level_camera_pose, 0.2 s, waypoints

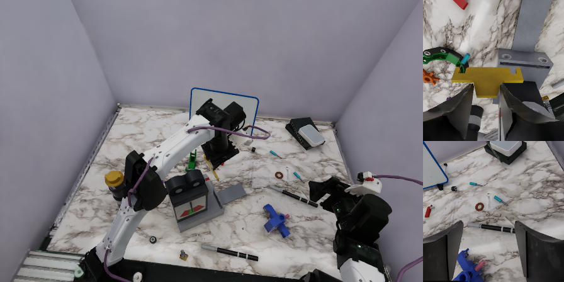R 383 629 326, 14 28 95, 93 29 -22, 77. L 27 657 437, 16 98 14, 47 5 -88, 38. Camera 810, 2 78 63, 100 -3 0
R596657331514528595593529478077 L507664359516598514547505412038

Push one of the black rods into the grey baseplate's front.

R593659334496527596598521498075 L500656366522595522549508414020
